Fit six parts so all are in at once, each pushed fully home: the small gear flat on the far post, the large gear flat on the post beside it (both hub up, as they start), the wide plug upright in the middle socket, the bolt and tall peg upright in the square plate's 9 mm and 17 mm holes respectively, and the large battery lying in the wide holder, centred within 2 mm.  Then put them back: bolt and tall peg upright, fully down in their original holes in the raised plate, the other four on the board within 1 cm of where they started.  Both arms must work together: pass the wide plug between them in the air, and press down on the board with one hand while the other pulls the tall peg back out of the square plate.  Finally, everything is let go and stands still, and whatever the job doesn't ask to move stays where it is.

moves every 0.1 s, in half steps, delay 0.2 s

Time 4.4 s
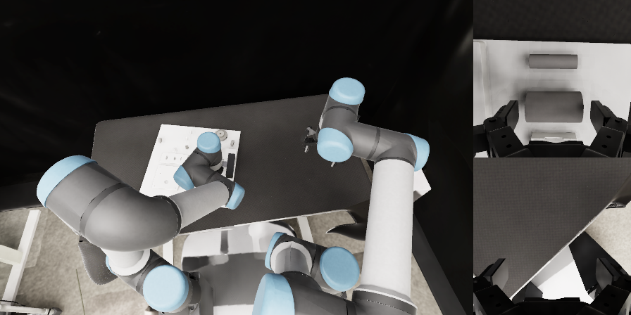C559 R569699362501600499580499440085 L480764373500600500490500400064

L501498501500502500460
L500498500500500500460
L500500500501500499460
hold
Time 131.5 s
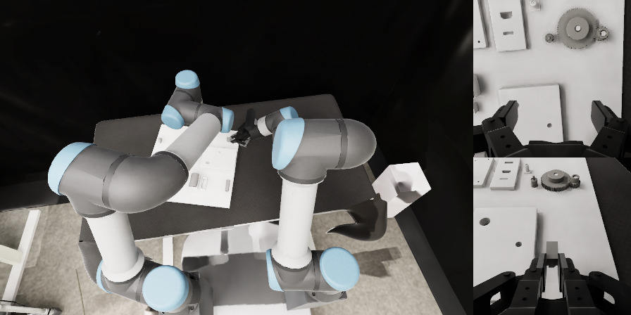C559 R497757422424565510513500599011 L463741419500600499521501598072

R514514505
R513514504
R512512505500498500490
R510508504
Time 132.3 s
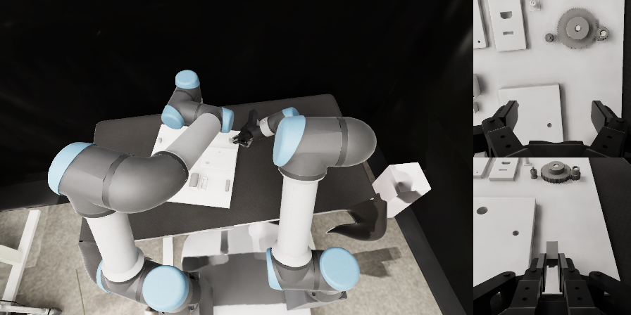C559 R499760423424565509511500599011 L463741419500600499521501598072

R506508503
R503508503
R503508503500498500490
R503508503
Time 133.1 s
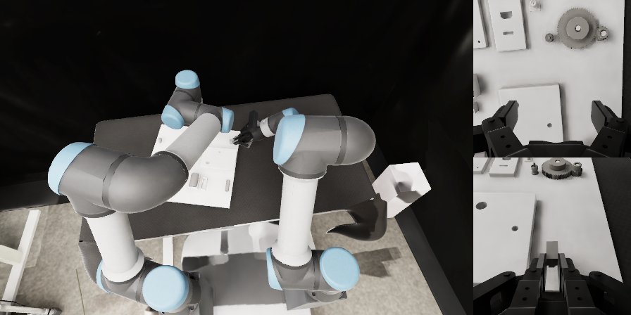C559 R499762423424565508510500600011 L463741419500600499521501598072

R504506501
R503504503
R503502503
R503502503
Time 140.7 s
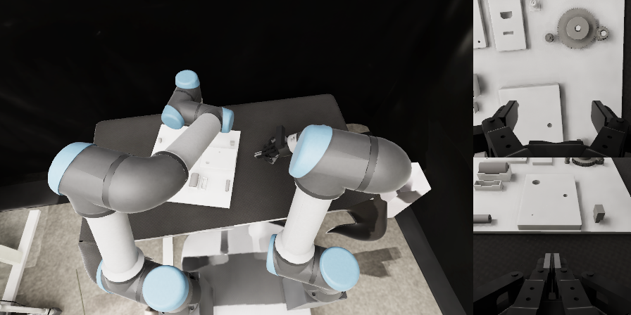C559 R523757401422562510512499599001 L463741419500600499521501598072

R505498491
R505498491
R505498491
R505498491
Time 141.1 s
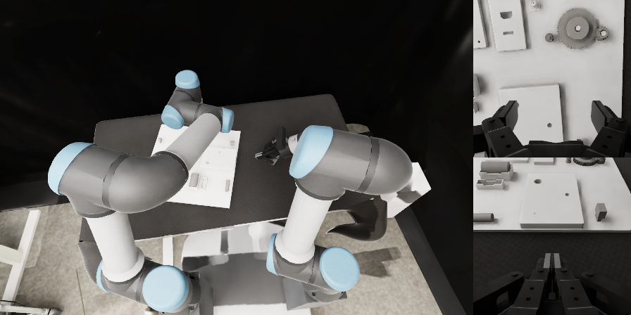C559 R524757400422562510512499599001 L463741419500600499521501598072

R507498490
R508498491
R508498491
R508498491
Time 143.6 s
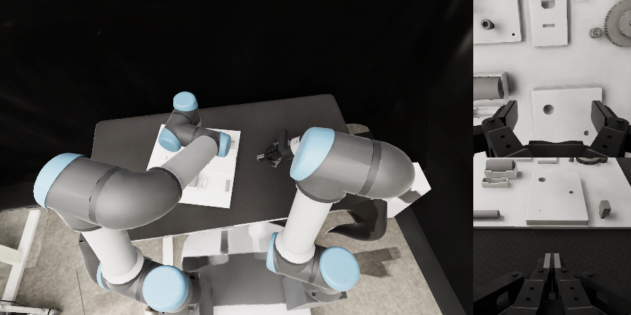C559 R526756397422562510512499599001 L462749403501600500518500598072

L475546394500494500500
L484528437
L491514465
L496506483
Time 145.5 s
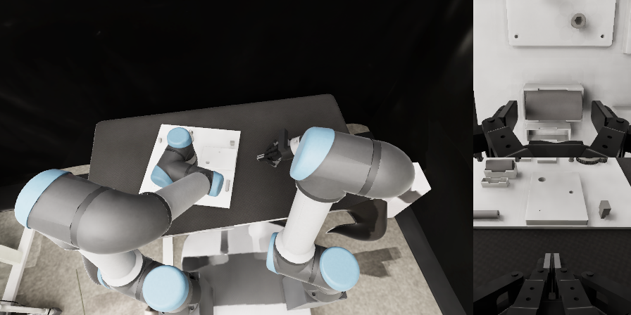C559 R525757398422562510512499599001 L457763377501600500512500599072

L499504499
L499504499
hold
hold
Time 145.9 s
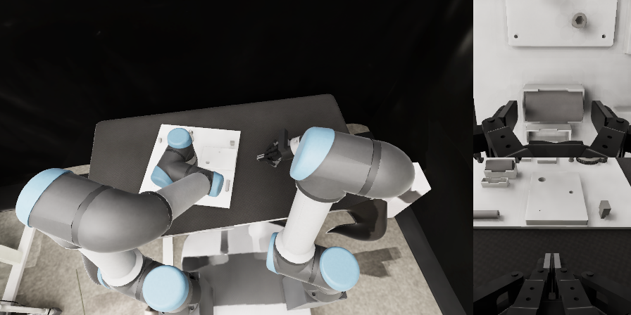C559 R525757398422562510512499599001 L457763377501600500512500599072

hold
hold
hold
L500500500500500500460
L500500500500500500460
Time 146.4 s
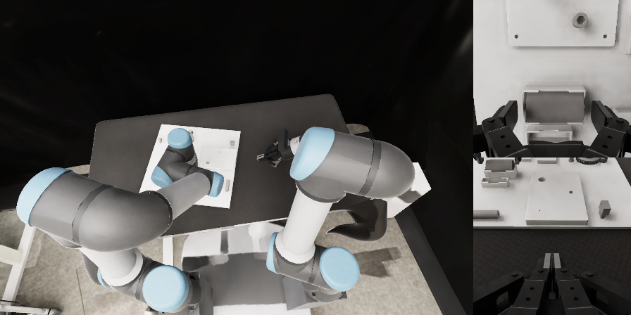C559 R525756398422562510512499599001 L457764377500600500513500599072

L500500500500500500460
hold
L500500500500500500460
L500496500500500500460
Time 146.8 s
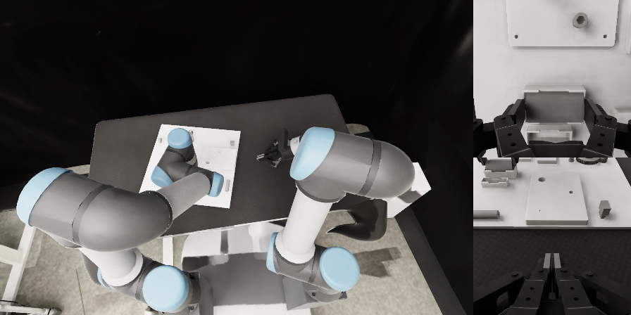C559 R525756398422562510512499599001 L457764377500600500513500599056

L500496500500500500460
L500496500500500500460
L500496500
L500496500
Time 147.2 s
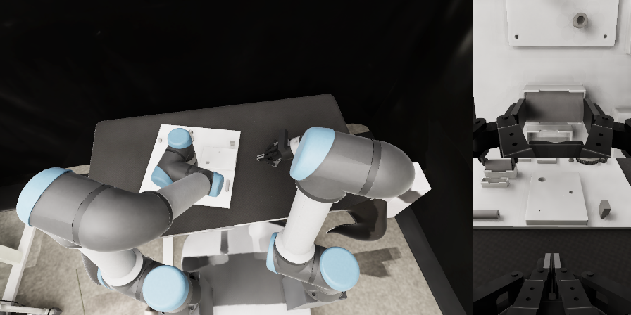C559 R525756398422562510512499599001 L457764377500600500513500599054

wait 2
L500496503
L500494503
L500492503
L500490503
L501488501
L501486501
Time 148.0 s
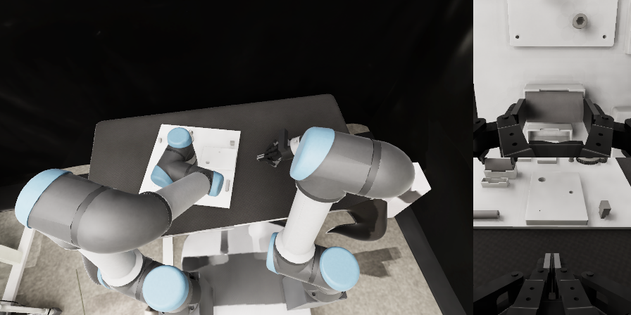C559 R525756398422562510512499599001 L457763377500600500513500599054

L500484500
L501482501
L501480501
L501478501
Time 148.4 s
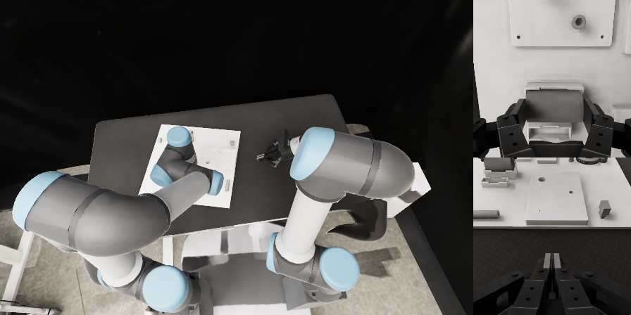C559 R525756398422562510512499599001 L457761377500600500513500599054

L514460499
L528440496
L528448496
L522460496
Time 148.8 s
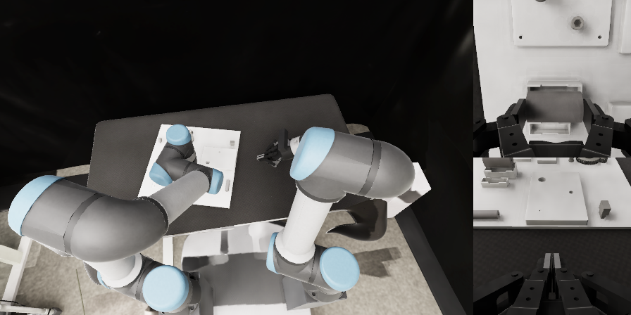C559 R525756398422562510512499599001 L457758377500600500513500599054

L515476498
L510488498
L506494500
L506498500
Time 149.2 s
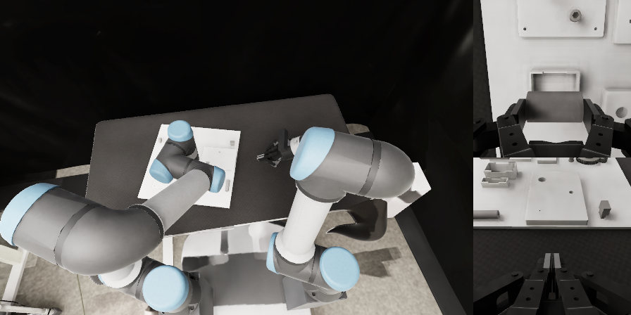C559 R525756398422562510512499599001 L459753376500600500512500599054

L504498501
hold
hold
hold
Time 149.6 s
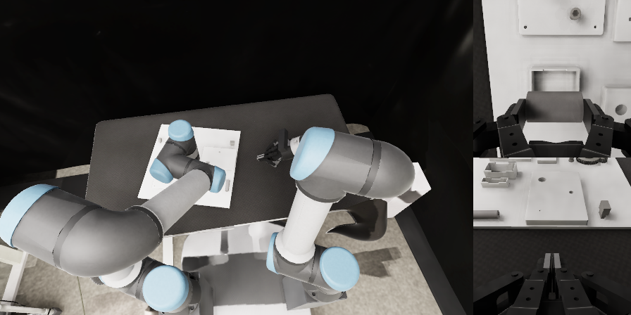C559 R525756398422562510512499599001 L460752376500600500512500599054

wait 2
L524514497
L579542491500498500490
L631568481500496500490
L643576473
L615562475
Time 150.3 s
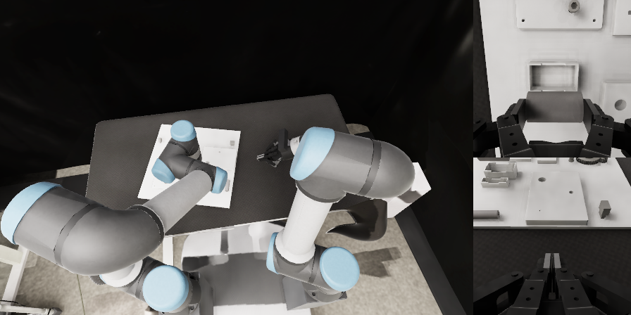C559 R525756398422562510512499599001 L464754376501600500512500599054

L575542479
L540526485
L517516491
L505510494
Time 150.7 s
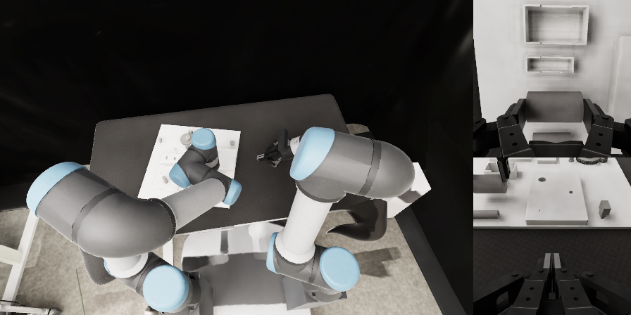C559 R525756398422562510512499599001 L478761374501600500511500599054

L501508496
L498506496
L497504497
hold
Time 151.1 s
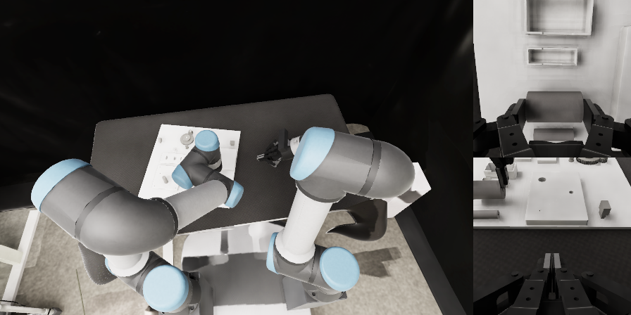C559 R525756398422562510512499599001 L480762373501600500511500599054

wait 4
L499502501
L499506501
L499508501
L499508501
L500508500
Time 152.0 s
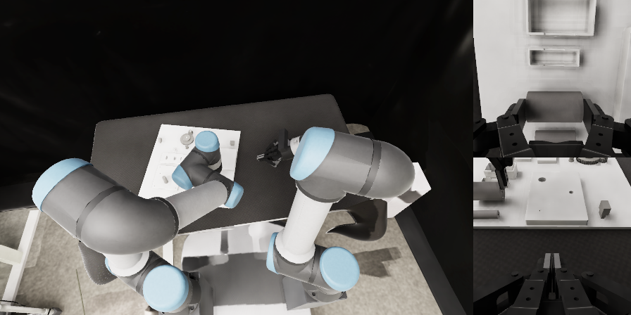C559 R525756398422562510512499599001 L480763373500600500511500599054

L500506500
hold
hold
L500502500500498500517
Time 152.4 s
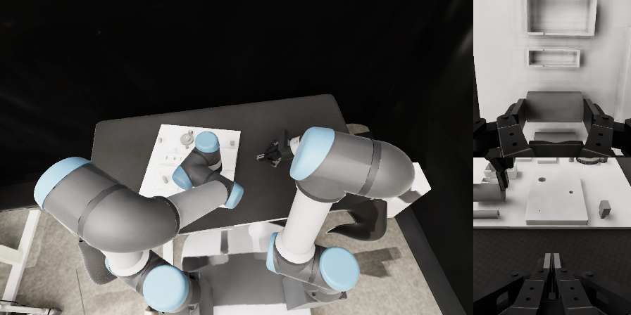C559 R525756398422562510512499599001 L480763373501600500511500599054

L500500500500498500517
L500500500500498500517
L500500500500500500517
L500500500500500500513
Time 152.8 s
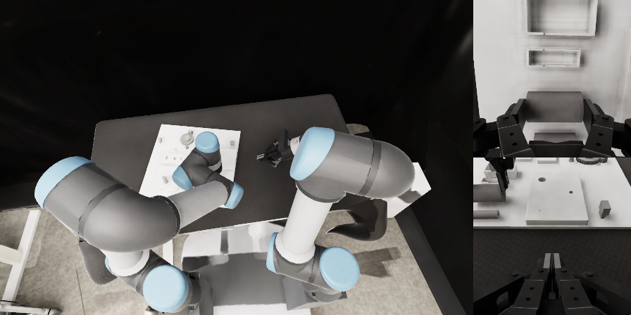C559 R525756398422562510512499599001 L480764373501600500511500599054

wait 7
L500494500
L500490500
L499474501
L497458503
L497458503
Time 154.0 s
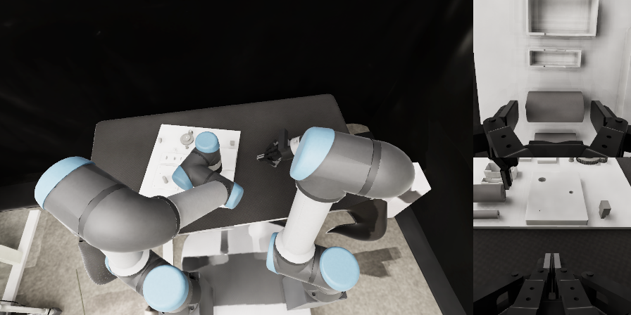C559 R525757398422562510512499599001 L480763373500600500510500599071

L499462504
L499470504501500499460
L500478503501500499460
L500484503501500499460
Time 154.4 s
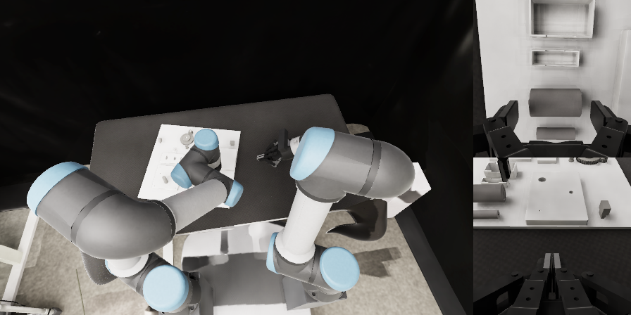C559 R525757398422562510512499599001 L479760373500600499511501599071

L500488503
L500490503500500500468
L503492503500500500482
L503494503500500500494
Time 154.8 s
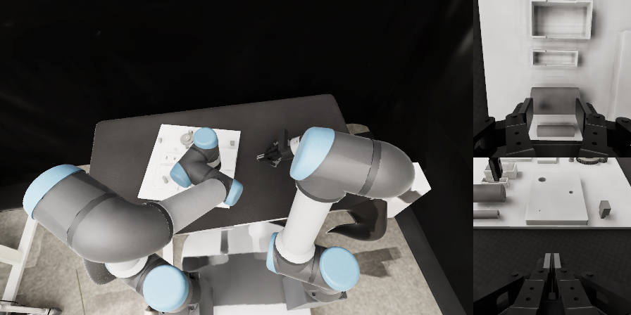C559 R525757398422562510512499599001 L479758373500600500511500599037

L501496501500500500494
hold
hold
hold
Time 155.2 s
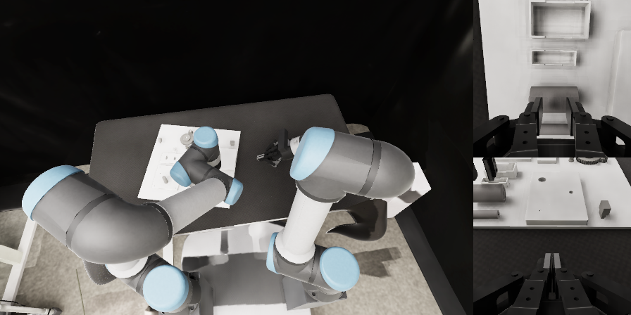C559 R525757398422562510512499599001 L479757373500600500511500599025

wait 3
L496502502500504500500
L493502505500508500500
L488502508500516500500
L481502509500522500500
L474502514500530500500
L468504517500536500500
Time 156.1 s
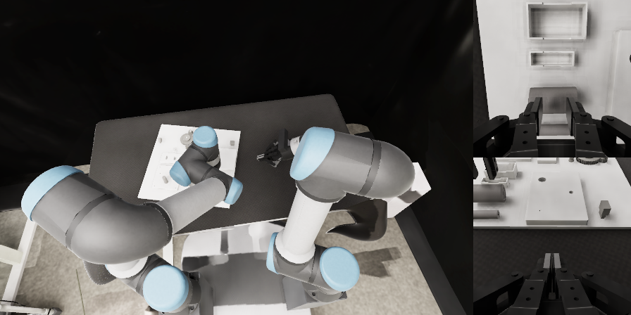C559 R525757398422562510512499599001 L479757374500600500514500599025

L461504519500544500500
L457504520500548500500
L453504522500554500500
L449504524500558500500
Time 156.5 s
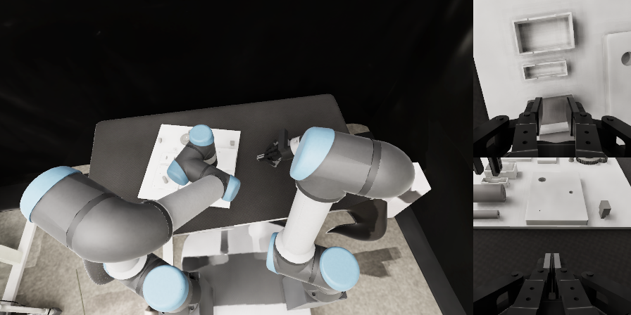C559 R525757398422562510512499599001 L475757375500600500528500596025

L443504524500562500500
L440506524501566501500
L437506524501568501500
L435506524501570501500
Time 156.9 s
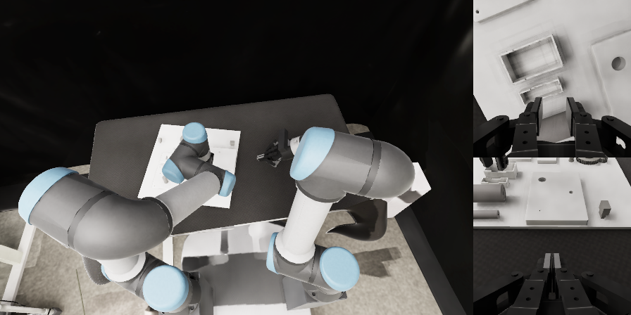C559 R525757398422562510512499599001 L469757378500600500550500587025

L432506524500572500500
L430506523500572500500
L429506522500572500500
L429506519500572500500
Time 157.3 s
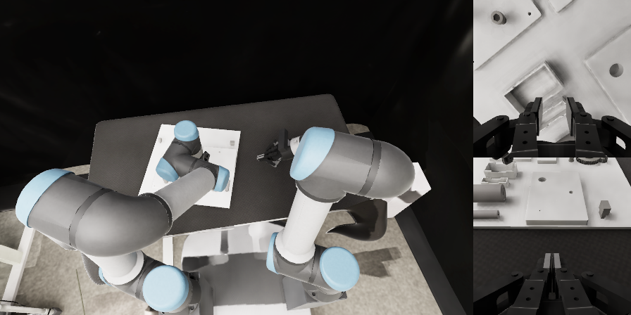C559 R525757398422562510512499599001 L462758381500600500573500569025

L429506519500570500500
L430506517500570500500
L433506514500568500500
L434506513500564500500
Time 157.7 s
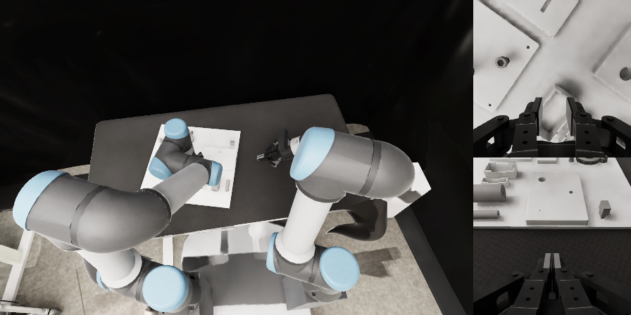C559 R525757398422562510512499599001 L453758383500600500590500544025

L438506511500560500500
L442506510500556500500
L447506508500552500500
L451506507500548500500
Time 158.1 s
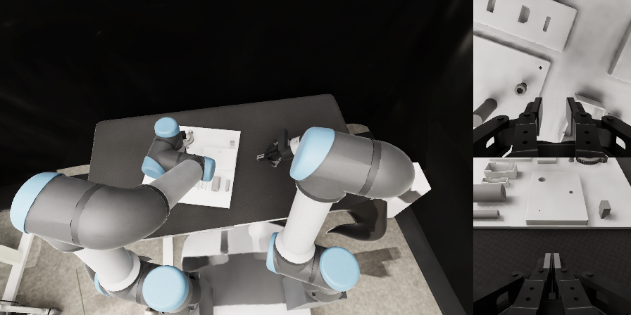C559 R525757398422562510512499599001 L446759384500600500598500521025

L456506506500542500500
L463506505500534500500
L470504503500528500500
L479504502500520500500
